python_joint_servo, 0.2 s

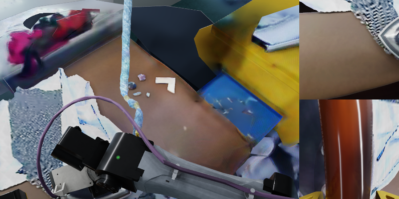R joints 47 110 105 -60 9 -48, 334 89 194, 42 21 -88, 90 1 43, 34. L joints 14 77 98 -84 7 12, 272 277 306, 47 -1 -88, 0 -100 1, 93. Camera 76 50 805, 53 -21 -82, -36 -93 0
right.servo_j([0.822, 1.916, 1.841, -1.040, 0.165, -0.842])
right.gripper.move(0.034)
left.servo_j([0.241, 1.344, 1.716, -1.469, 0.121, 0.209])
left.gripper.move(0.093)

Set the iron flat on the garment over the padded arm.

right.servo_j([0.819, 1.938, 1.834, -1.080, 0.160, -0.833])
right.gripper.move(0.064)
